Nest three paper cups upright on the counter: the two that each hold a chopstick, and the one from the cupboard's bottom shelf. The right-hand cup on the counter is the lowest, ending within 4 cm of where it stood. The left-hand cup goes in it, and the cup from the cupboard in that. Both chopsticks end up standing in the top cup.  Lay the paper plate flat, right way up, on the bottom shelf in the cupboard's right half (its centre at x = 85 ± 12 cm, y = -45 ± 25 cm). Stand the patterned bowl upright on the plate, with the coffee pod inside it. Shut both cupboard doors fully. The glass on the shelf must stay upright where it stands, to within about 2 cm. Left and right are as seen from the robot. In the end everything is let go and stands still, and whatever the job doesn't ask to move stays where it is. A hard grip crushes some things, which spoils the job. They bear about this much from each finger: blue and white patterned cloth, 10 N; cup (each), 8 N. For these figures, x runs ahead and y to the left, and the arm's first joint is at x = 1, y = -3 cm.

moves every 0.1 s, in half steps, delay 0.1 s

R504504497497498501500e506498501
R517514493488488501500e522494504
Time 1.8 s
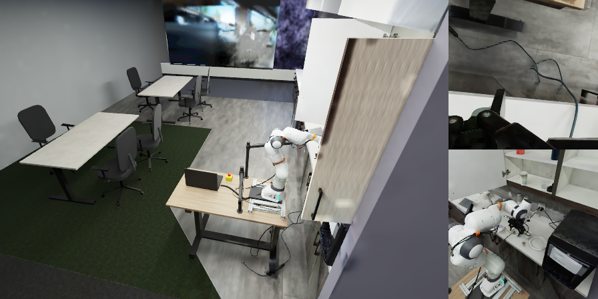C533 R707820651479594527509475596088e607733659

R537530487475474501500e549490508
R566548483461454503500e584486514
R597564487451436505500e619484516
R629578505448418506500e652486517
R658590533451402505500e675494512
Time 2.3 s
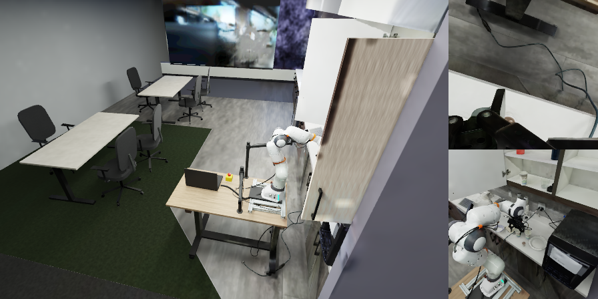C533 R714827650476597503487494599088e615732660

R678602574460386505500e689506505
R686608624471376504500e692520498
R684610679485368499500e689532492
R634576641496406500500e636530491
R618568678505406498500e627538486
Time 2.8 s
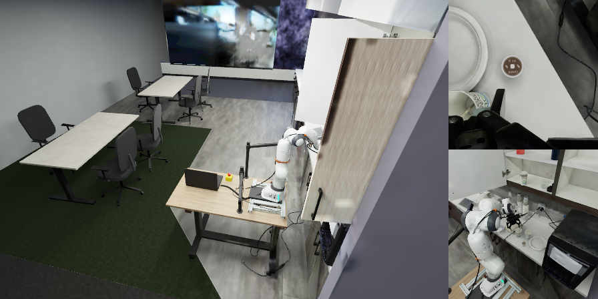C533 R742846670490593465424516564088e644733662

R609552709512400493500e619544480
R604538760522390486500e621552477
R572524704520422492500e592542480
R554510713527426491500e589546477
R549488709530428488500e582548473
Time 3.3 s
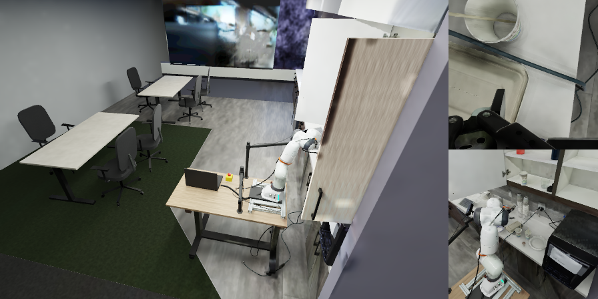C533 R757855711514595473402518511088e663740661

R543470712534430485500e579548470
R530462688531442486500e570546472
R524466634525458490500e554536475
R521480575516476494500e536526480
R520490532511486496500
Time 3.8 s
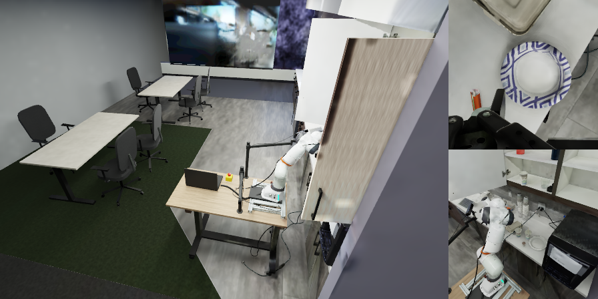C533 R760851744527596496406526480088e674746658

R516494512505492498500
R514494507504494497500
R512492508504494497500
R511492510504494497500
R509494509
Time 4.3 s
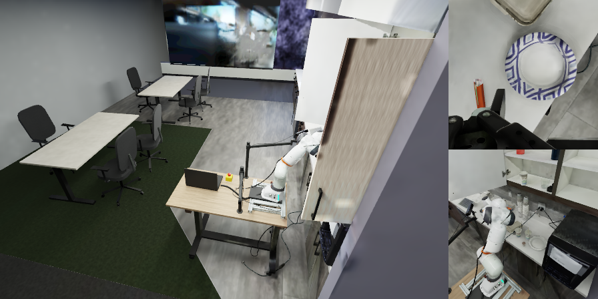C533 R762850746528596499406527477088e676747657

R506498505
R503500504
hold
hold
hold
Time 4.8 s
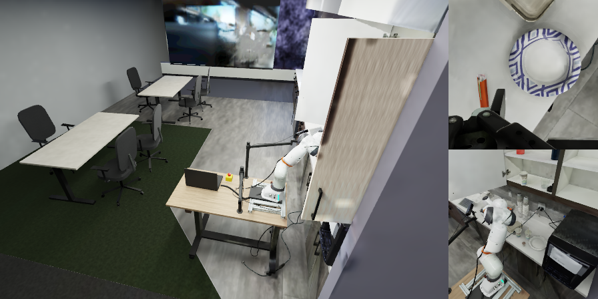C533 R763850747528596501407527476088e677748656

hold
hold
R504526502500502500460
R508552506500502500460
R512586512502504501460
R513614520505506503460
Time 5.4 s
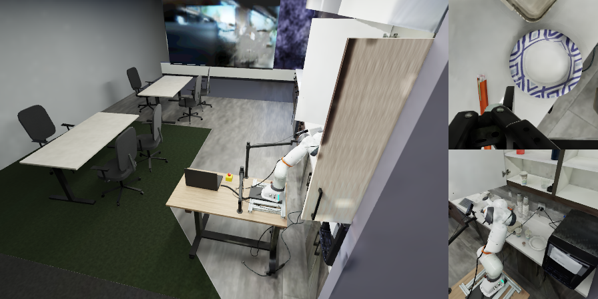C533 R764852746529596501407528475066e678750656

R514630527507508504460
R517634528507508504460
R521632530507508504461
R524626529507510504476
R524620529506510501491
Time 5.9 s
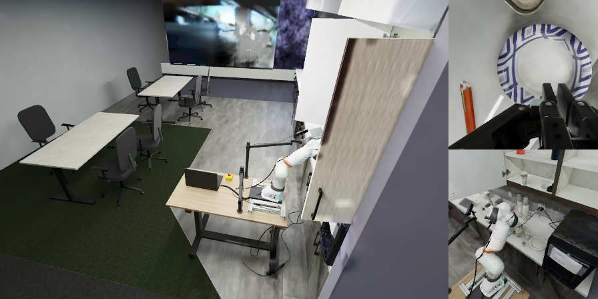C533 R766875749527596504407527476005e689761659

R526616528506510501500
R522606524504508500500
R519596520503508499500
R515584514503508499500
R511574510502508496500
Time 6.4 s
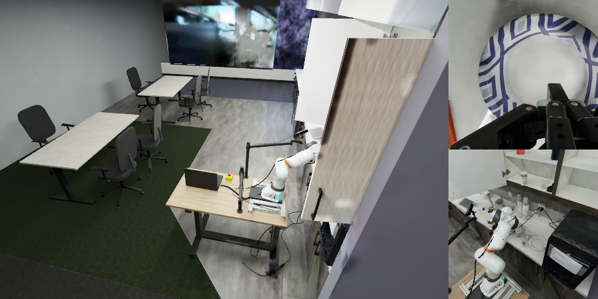C533 R768897753525597506406526478000e698774663

R508566506502508496500
R505560504500508496500
R505540503499506497500
R505520503499506497500
R489502499499512497500
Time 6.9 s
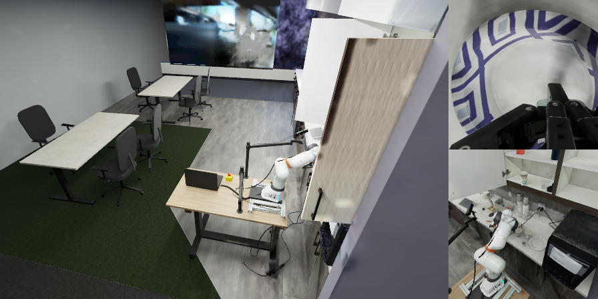C533 R768909753525597507406526479000e702782665

R470494494500516496500
R452490490500520496500
R435490484497520496500
R434486475495516497500
R431486468495510497500
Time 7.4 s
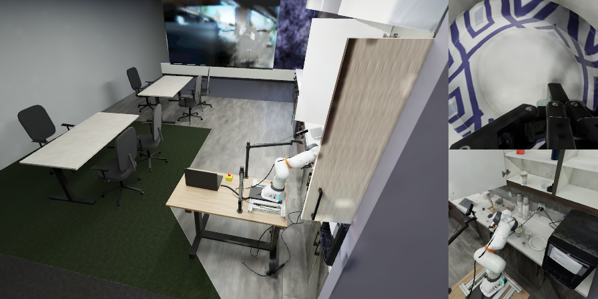C533 R764910756526596507405526486000e702782666

R437486465495506497500
R443486461495504497500
R449486459493504496500
R451486458495502497500
R464486460495504497500
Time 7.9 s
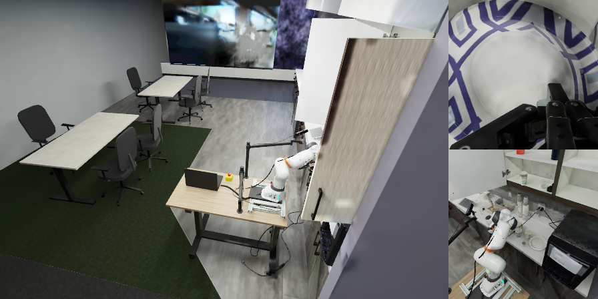C533 R755910756525597507405526486000e700778667

R474486463495506496500
R484484463495506496500
R490482466495506496500
R492480467495506496500
R493480468495506496500
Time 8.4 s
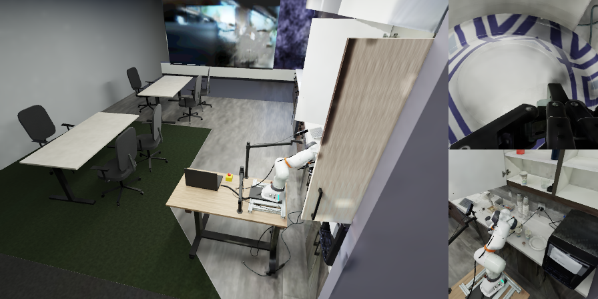C533 R752911755525597507404525485000e699777666

R494480471495506496500
R497478479495504496500
R501480489
R503484499
R503492504
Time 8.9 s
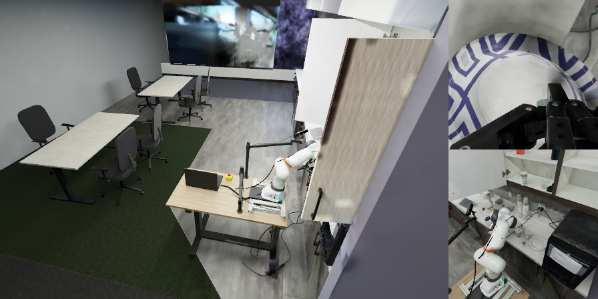C533 R751909750526596504405527487000e697773666

R504502506
R501506507
R501508507
R501508507
R501508507
R501506507
R504506506
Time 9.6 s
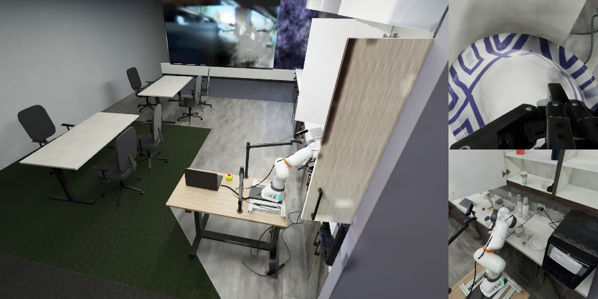C533 R751908750527596503405528486000e696771667

R504506506
R504506506
R504506506
R504506506
R502504505
R501504503
hold
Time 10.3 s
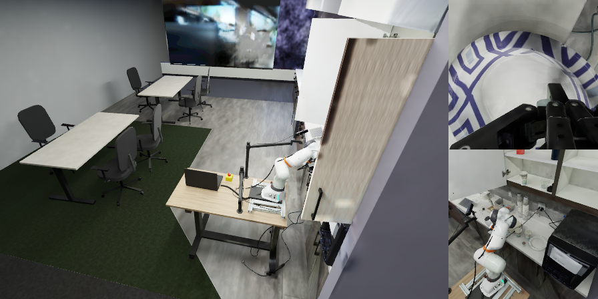C533 R751908751527596504405527487000e697772667

hold
hold
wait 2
R503476508503492486500
R507456517504486473500
R508438520509480460500
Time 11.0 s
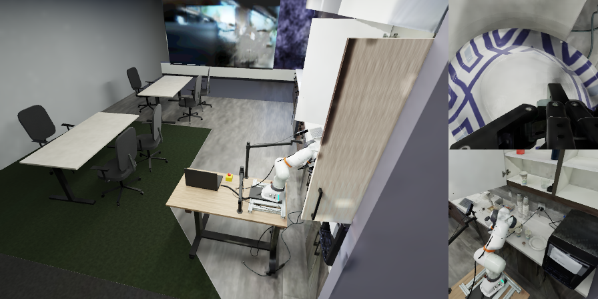C533 R751908752528596505405528486000e697772667

R505424513508478451500
R491420496509478449500
R477420480509478449500
R468426469509480453500
R466432465509482460500
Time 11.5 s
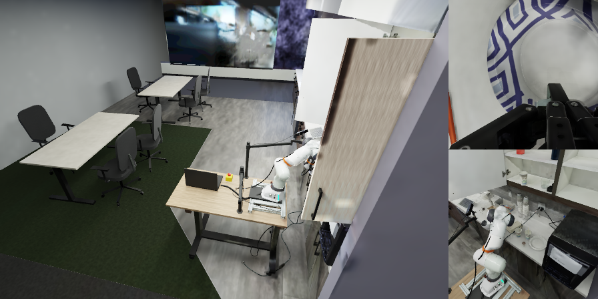C533 R753899758552583518420555477000e693767670

R462442464508486466540
R462448464506492470540
R456454467505496471540
R451458469507498472540
R448460470507498472540
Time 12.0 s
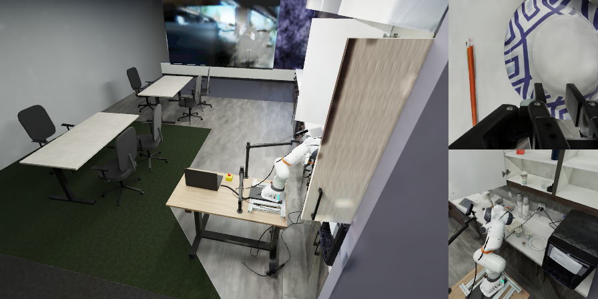C533 R748893757565572526432570476031e687760670

R448458470507498472540
R449460468506498474540
R451460469508498475528
R454468471508500475516
R457476474508500475500
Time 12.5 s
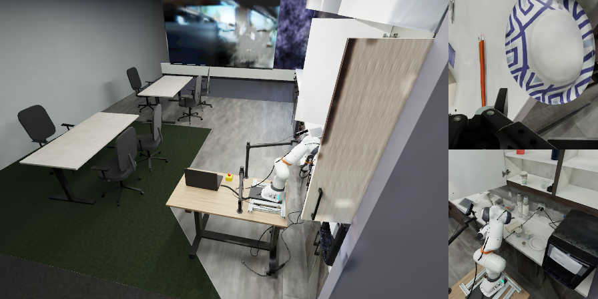C533 R740891755573563527441578479086e684756671

R459504475508506475500
R457530479510510476500
R461566483511516478500
R466600488511518483500
R498602499507516490500
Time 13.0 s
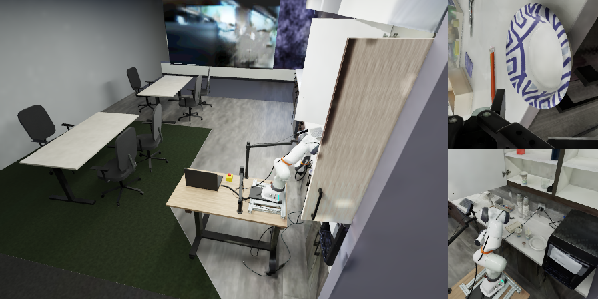C533 R735895751583551521451586485088e685759675

R530594508507512495500
R564562520508506497500
R585534526509502495500
R582516524506498496500
R568508524504494497500
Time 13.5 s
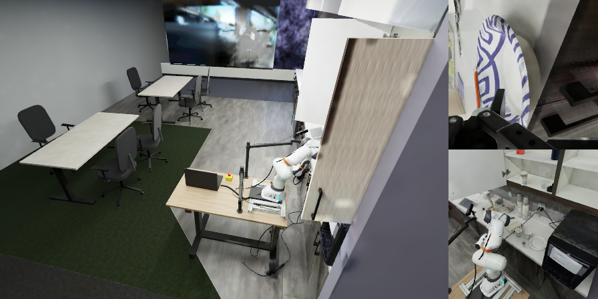C533 R741909751587548514453588491088e694774681

R554508522503492499500
R546508520503490499500
R531510515502490501500e504508500
R516508512502492501500e502506501
R506506510500492500500
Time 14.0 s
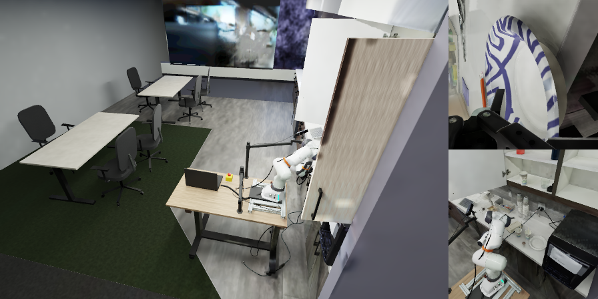C533 R750910752587547514453588492088e696777681

R498502513501490498500
R496502513500490500500
R497502512500492500500
R498502508500494500500
R502500505
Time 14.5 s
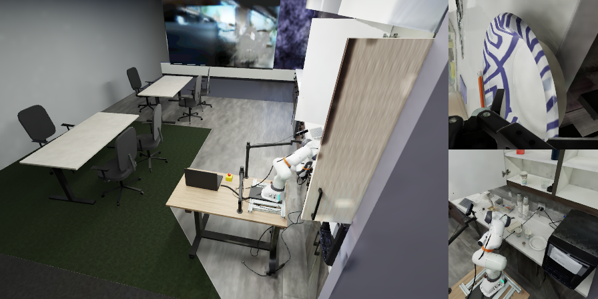C533 R750911753587548516453588491088e696777681

hold
hold
hold
hold
hold
R500500500500500500460
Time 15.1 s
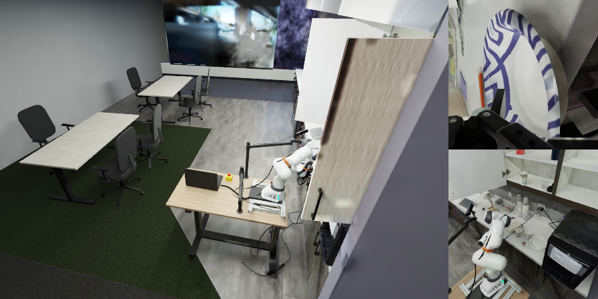C533 R751911754586547517454588491088e696777681

R500500500500500500460
R500500500500500500460
R500500500500500500460
R500500500500500500467
R500500500500500500478
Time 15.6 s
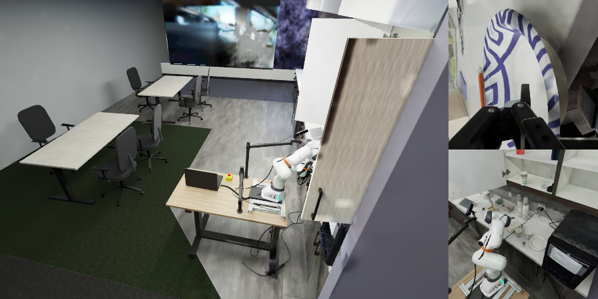C533 R751911754586547517454588491041e696777681

R500500500500500500491
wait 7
R496488500
R494474499
R494454499
R496432498
R500414491
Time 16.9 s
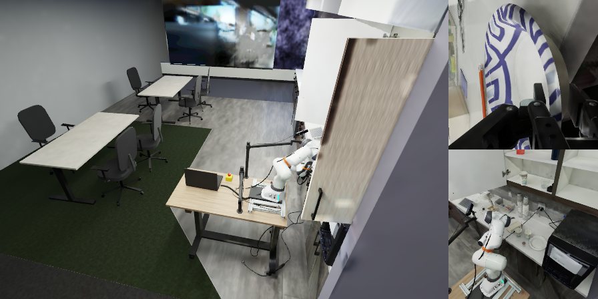C533 R750910755586547518454588491025e696777681

R502404483
R497420474
R491442469
R485464466
R483478467
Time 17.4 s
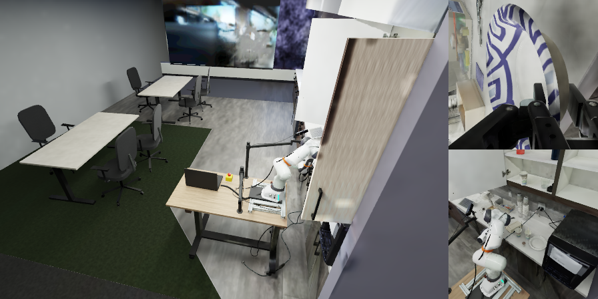C533 R753899758586546520455589491025e693770678

R482484469497506501500
R485482471499506502500
R487480476
R493478483
R498482490
